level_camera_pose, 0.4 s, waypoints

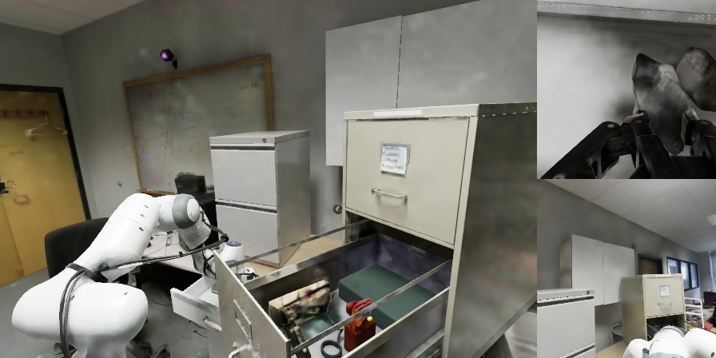R -186 862 1034, -3 100 2, -88 -4 48, 33. Camera 764, -1 23 97, 100 5 0
R453715508497600502412496548033

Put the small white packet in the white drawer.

R454718510494600503412493548000
